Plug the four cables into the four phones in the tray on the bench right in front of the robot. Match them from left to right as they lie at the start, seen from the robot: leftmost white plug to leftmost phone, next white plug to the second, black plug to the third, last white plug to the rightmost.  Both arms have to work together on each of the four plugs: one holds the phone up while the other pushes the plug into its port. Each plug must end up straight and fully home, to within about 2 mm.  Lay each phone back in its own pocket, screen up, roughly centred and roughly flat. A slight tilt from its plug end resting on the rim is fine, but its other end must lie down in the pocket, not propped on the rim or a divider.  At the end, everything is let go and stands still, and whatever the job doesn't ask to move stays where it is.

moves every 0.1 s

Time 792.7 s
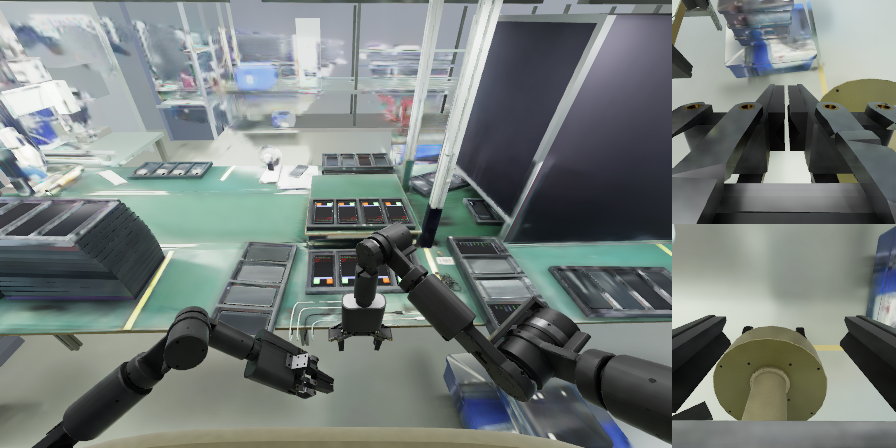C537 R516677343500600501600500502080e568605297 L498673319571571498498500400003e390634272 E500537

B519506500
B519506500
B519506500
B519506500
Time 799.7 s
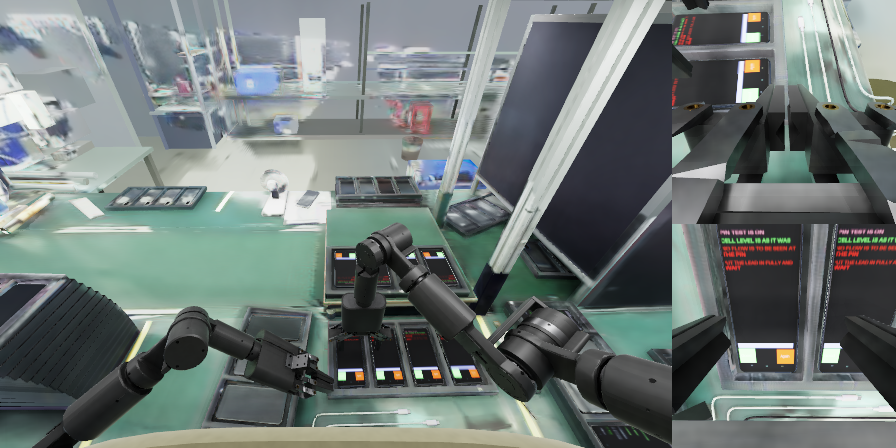C537 R513676340500600500600500501080e565603295 L494672317571571498497500400003e386633271 E500537

R493517501e507489510
R496519502e508487511
R500509502e505493506
hold
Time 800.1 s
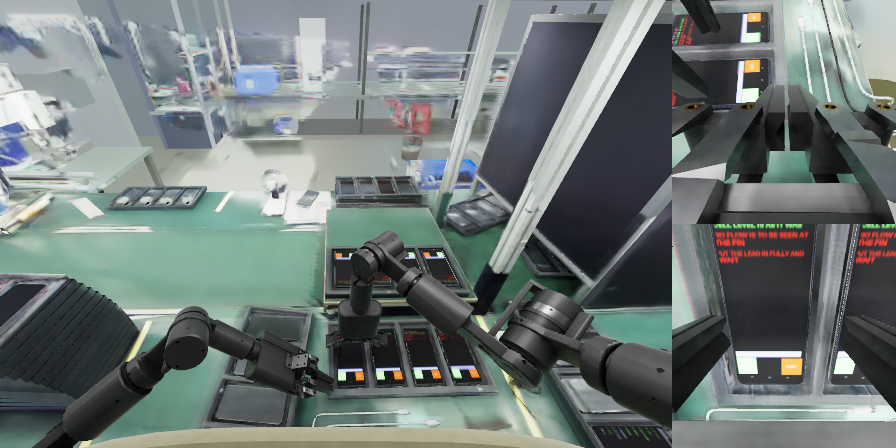C537 R511682340500600500600500502080e567601298 L494672317571571498497500400003e387633271 E500537

hold
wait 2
L510506505502500500500e509502499
L529517513504500499500e527504499
L533518514505500499500e530504499
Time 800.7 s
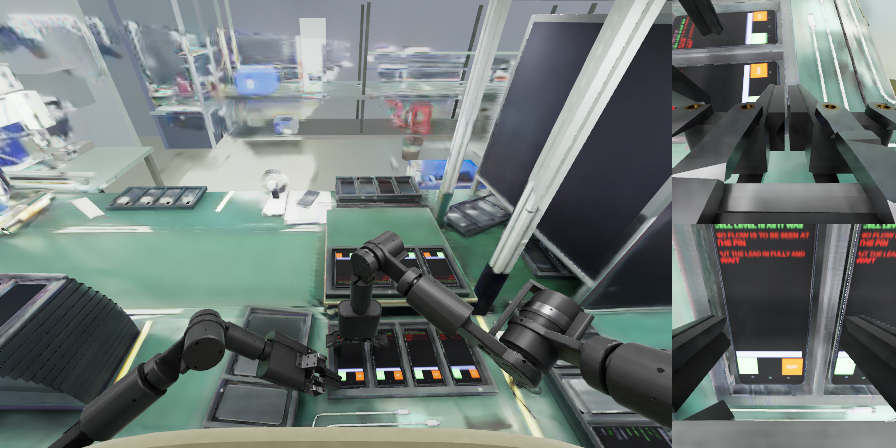C537 R511682340500600500600500502080e567601298 L499676320571571500497503400003e391634271 E500537

L518508506e516502499
L504501501
hold
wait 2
R499501501 L501501501
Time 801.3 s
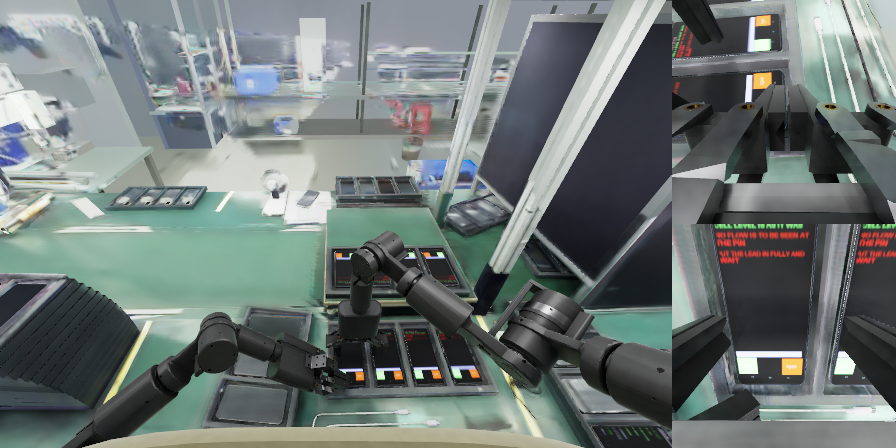C537 R511682340500600500600500502080e567601298 L504678321571570501497505400003e395634271 E500537

R498502502 L501501503
R498502502 L500501503
R497502502 L500502503
R497502502 L500502503
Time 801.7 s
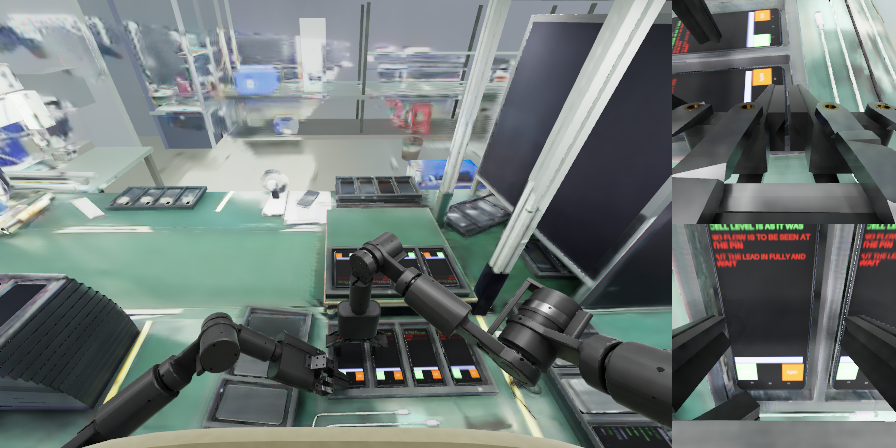C537 R511683341501600500600499501080e566600298 L504679322571571501497505400003e395634271 E500537

R497501502 L500501503500501500500
R498501502 L500501503
R498502502 L500502504
R497502502 L500502504
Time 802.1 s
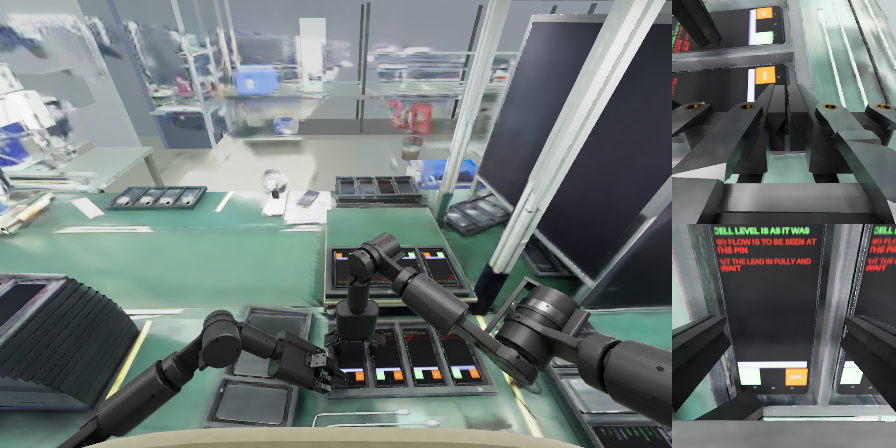C537 R510684342501600500600499501080e565598298 L504680323571571500495505400003e395634272 E500537

R497502502e498492503 L501501503
R498501501e500493504
hold
hold
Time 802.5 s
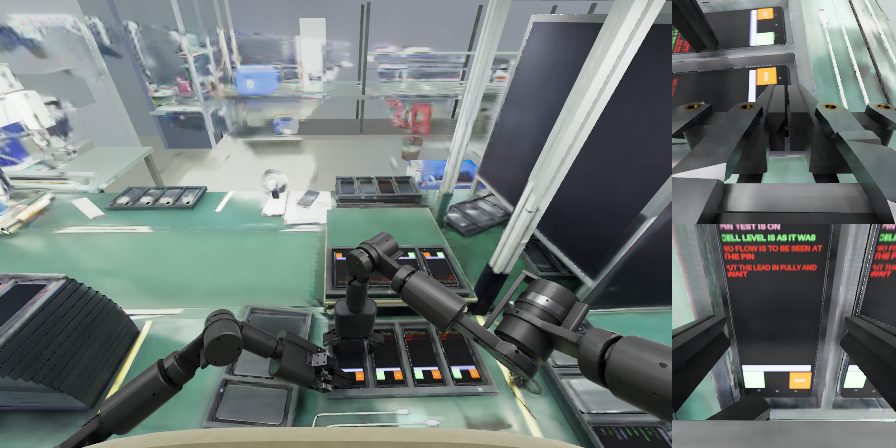C537 R509684342500600500600500501080e564597299 L504680323571570500495505400003e396634273 E500537

hold
hold
R499502500 L500501502
R498504500 L500502504499499501500
R497504499 L501502500
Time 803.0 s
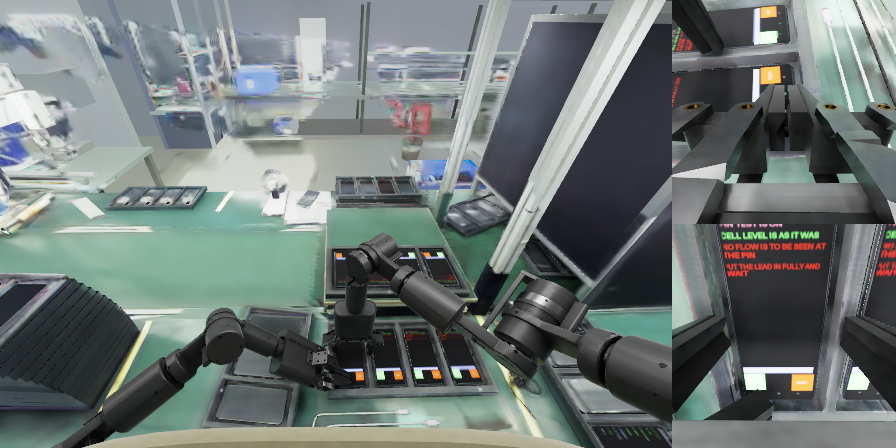C537 R509685342500600500600500501080e564597299 L504680324571571500496505400003e396633273 E500537

R497503499 L501502496
R498503500 L500502495
R499503500 L500502496
L500501497
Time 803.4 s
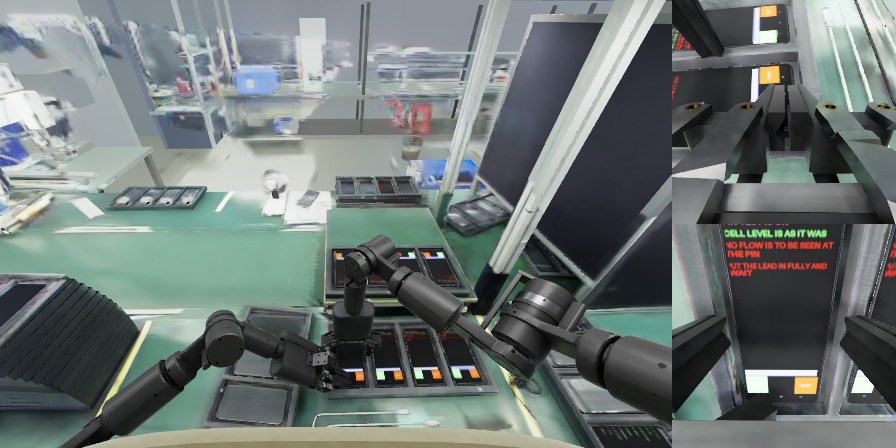C537 R508686342500600500600500502080e563596299 L504681324571571501497505400003e396634272 E500537

L500502499
R500501500 L499503500
L499503501
R500501500 L499504501
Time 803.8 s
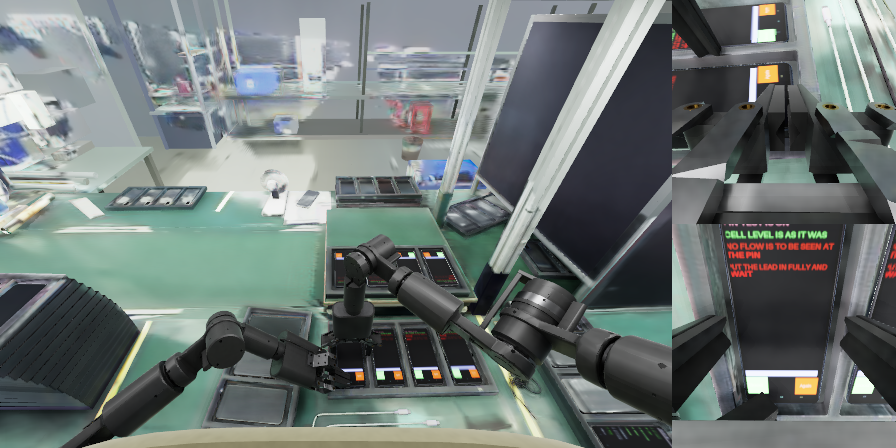C537 R508686343500600500600500502080e563596299 L504681324571571501497505400003e396634272 E500537

R500502500 L499504500
Re499495502 L499503500
Re500495503 L499501501504500499500
L500499503508500499500
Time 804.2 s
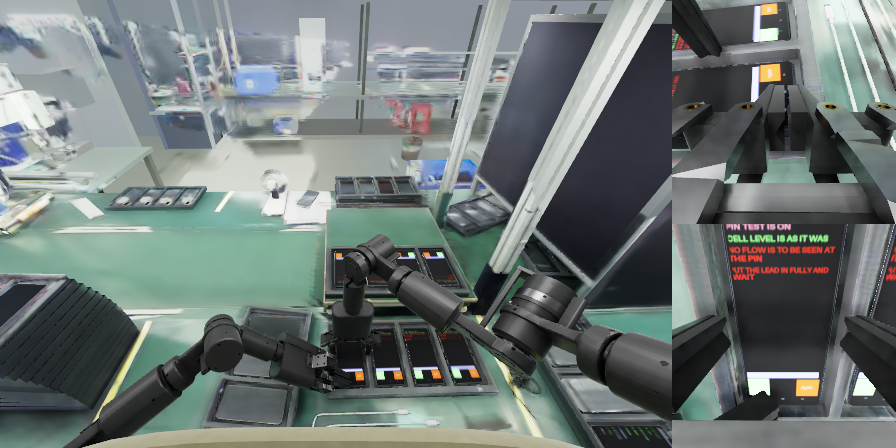C537 R508686343500600501600500502080e563595300 L504682324571570504497509400003e395635270 E500537

L500499503509500500500
L500499503508500500500
L500500502512500500500
L502500501516500500500
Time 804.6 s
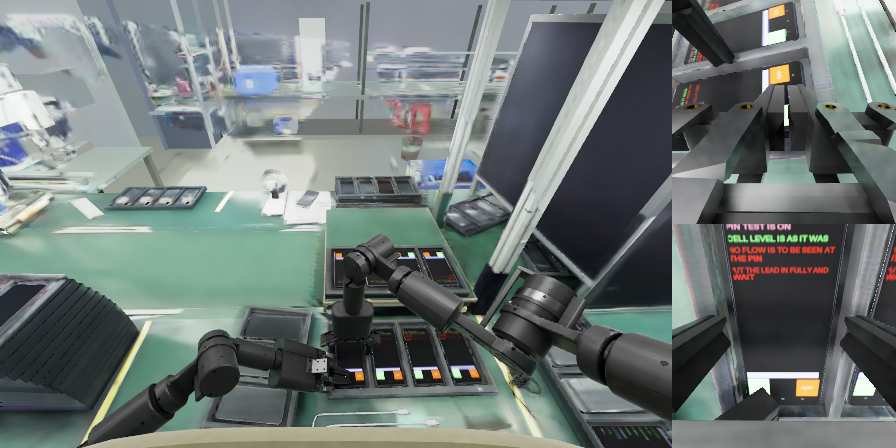C537 R508686343500600501600500502080e563595300 L504681326571569513497522402003e394637265 E500537

L501501499510500500500
L500501498
hold
hold
L499498499
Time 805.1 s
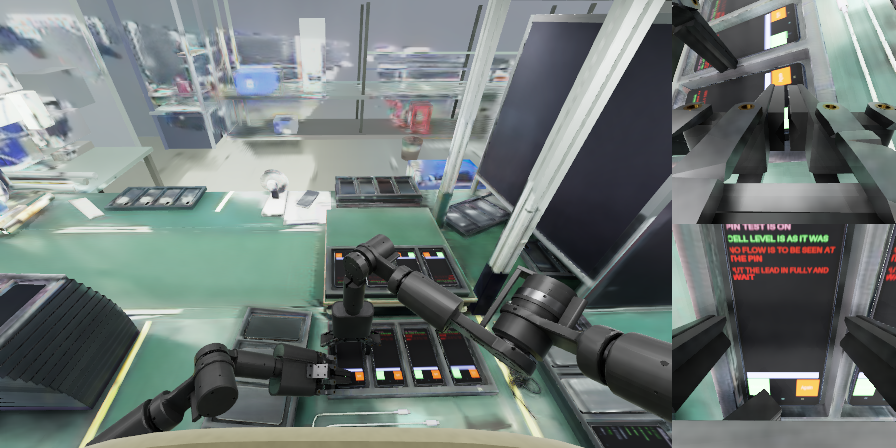C537 R508686343500600501600500502080e563595300 L505681326572567520497531405003e393638260 E500537

L498495498
L498495497
L498495497
L499497497
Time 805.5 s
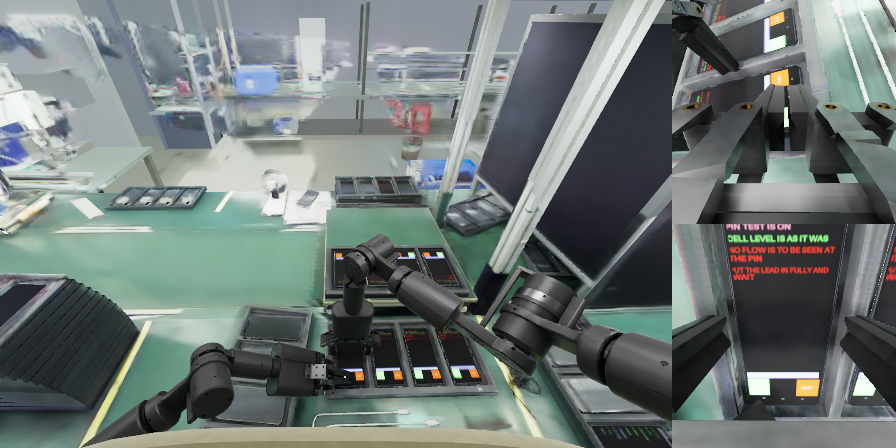C537 R508686343500600501600500502080e563595300 L504679325572567520497531405003e393639260 E500537

hold
hold
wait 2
L501501501492500500500
L501502501485500500500
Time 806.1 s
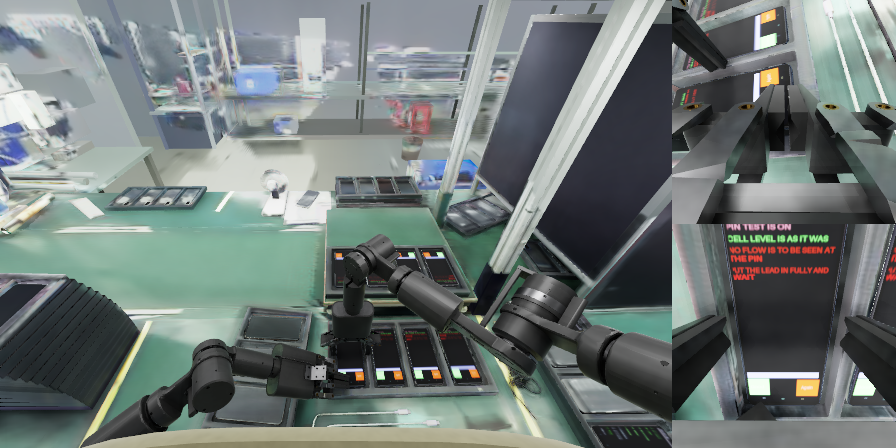C537 R508686343500600501600500502080e563595300 L504680323571569513496523403003e393637263 E500537

L502501502483500500500
L502502500482500501500
L502500498490500500500
L501499497
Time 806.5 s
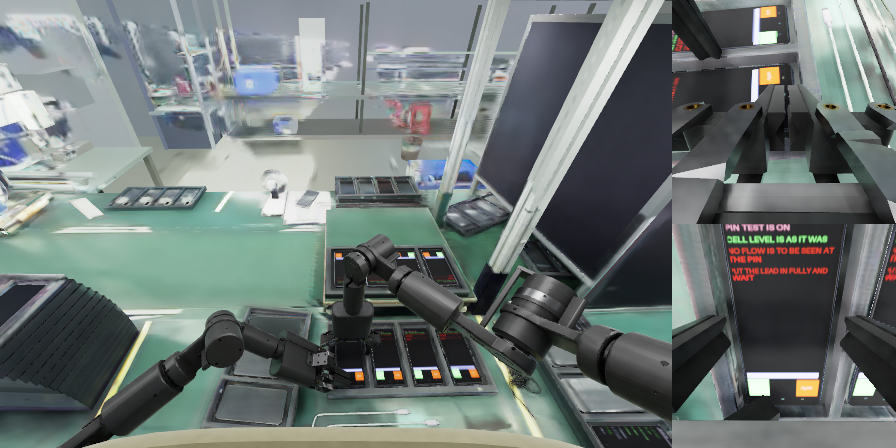C537 R508686343500600501600500501080e563595300 L504681323571570501497505400003e396634272 E500537

L500502495
L501502496
L500502498
L499503500
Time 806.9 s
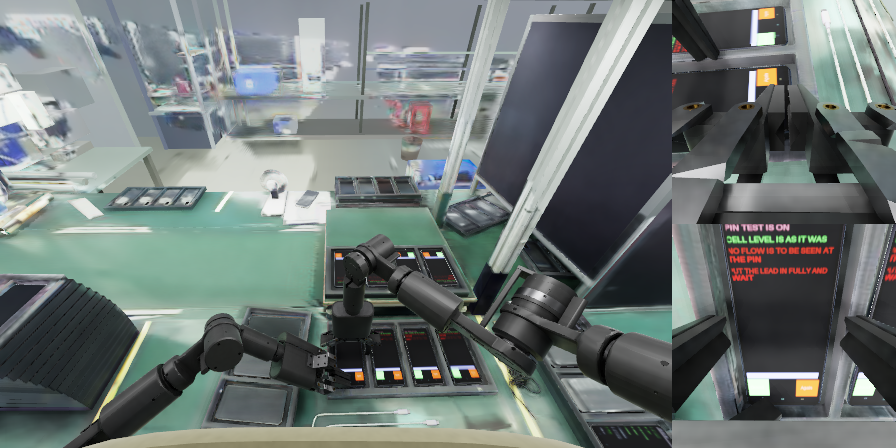C537 R508686343500600501600500501080e563595300 L505681323571570502497505400003e396634271 E500537

L499504500
L499504500
L499504500
L499502500
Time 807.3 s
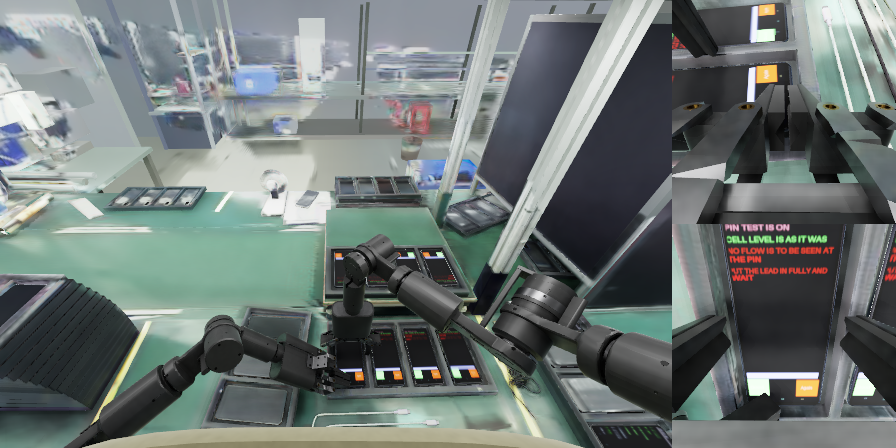C537 R508686343500600501600500501080e563595300 L505682323572570502497505400003e396635271 E500537

L500500501504500500500
L500499503508500500500
L500500503509501500500
L500500503507501500500
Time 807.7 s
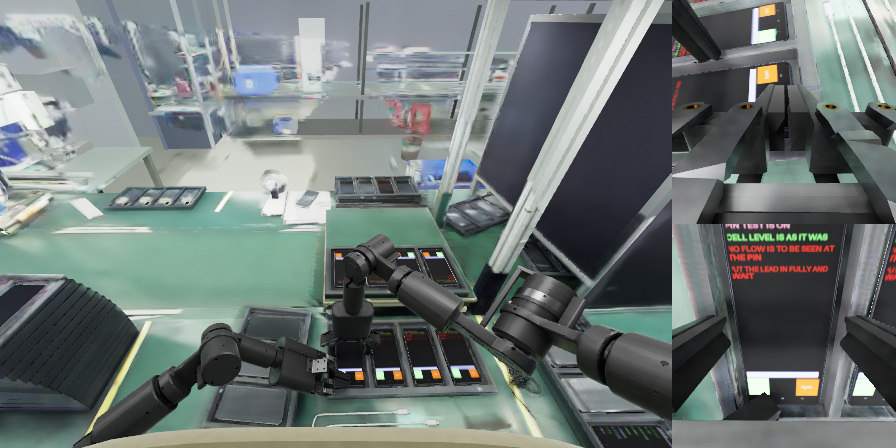C537 R508686343500600501600500501080e563595300 L504682323572569508496514401003e394636267 E500537

L501499502511500500500
L502499502517500499500
L501500500511500500500
hold
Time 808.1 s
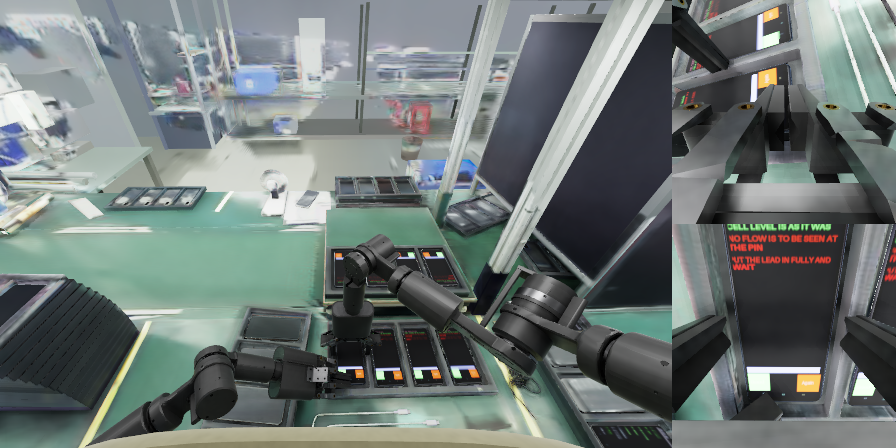C537 R508686343500600501600500502080e563595300 L505682324572567519496530405003e393639260 E500537

hold
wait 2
L500500501
L500500502
L501498503
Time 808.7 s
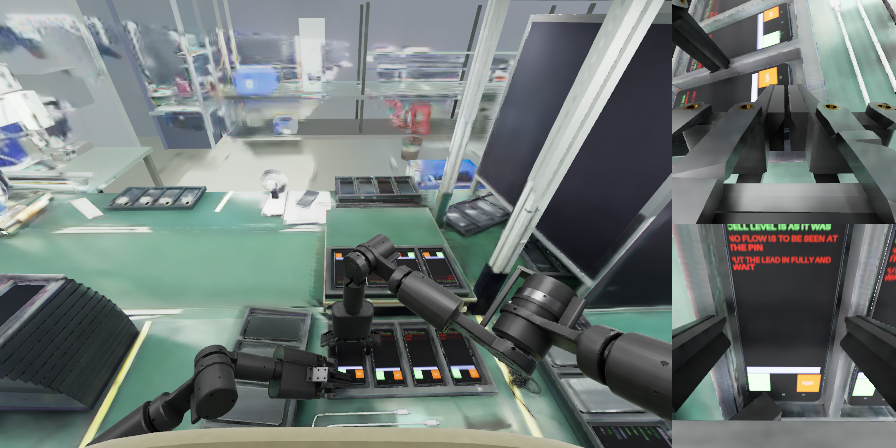C537 R508686343500600501600500502080e563595300 L505682324572567518496530405003e393639260 E500537

L502498503
L501497502
L500496501
L500495501e505501497
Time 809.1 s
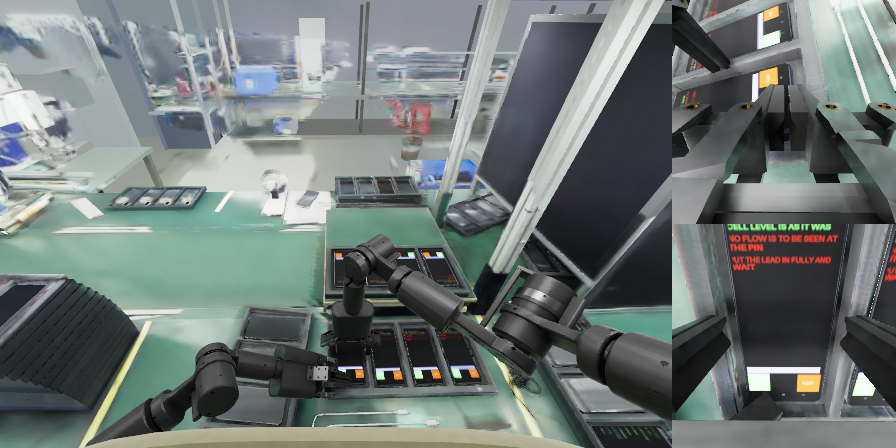C537 R508686343500600501600500502080e563595300 L505681324571568518496530405003e394638261 E500537

L500494501e506501497
L501494501
L500495501
L500495501
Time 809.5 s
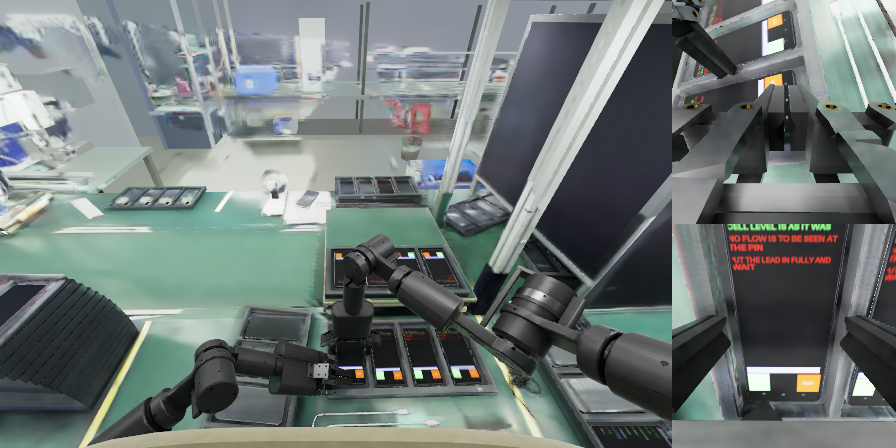C537 R508686343500600501600500502080e563595300 L505679325571568518496530405003e395638261 E500537

L500495501
L500494501
L500494501
L500494501
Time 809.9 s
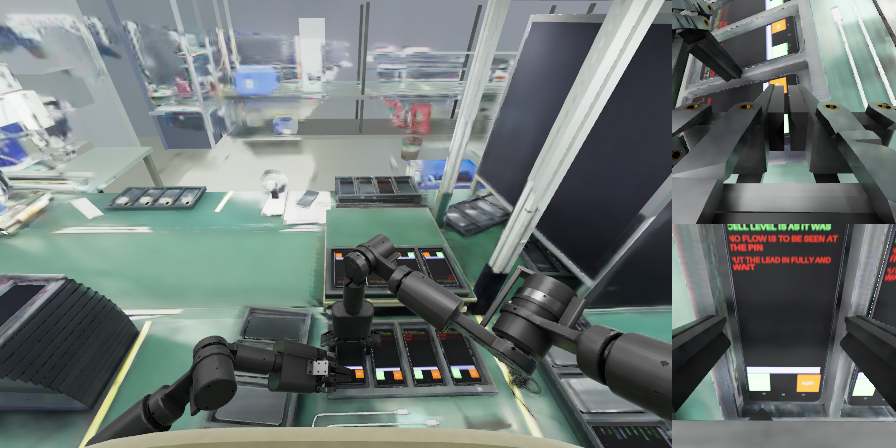C537 R508686343500600501600500502080e563595300 L505677325571568518496530405003e395638262 E500537

L500494501
L500494501
L500495502
L501497501
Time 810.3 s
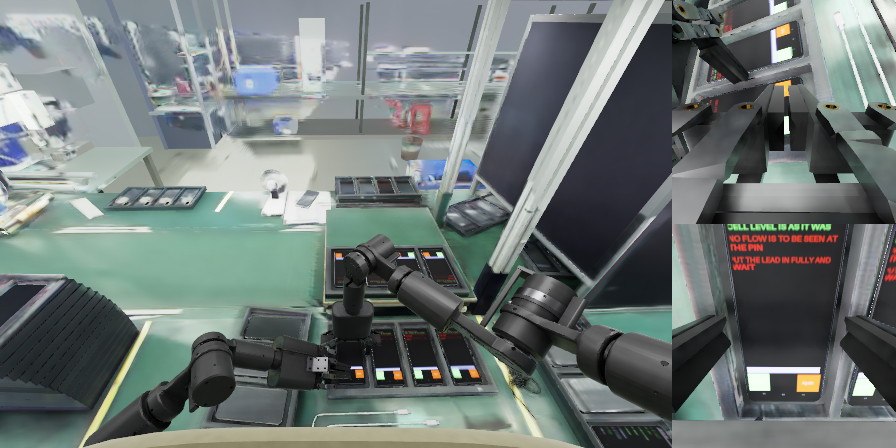C537 R508686343500600501600500502080e563595300 L505674326571568518496530405003e396638263 E500537

Re499495502 Le503501497
R500499500499499500485e499495502
R500498501500499500485
R501499500500500500487 L500500498
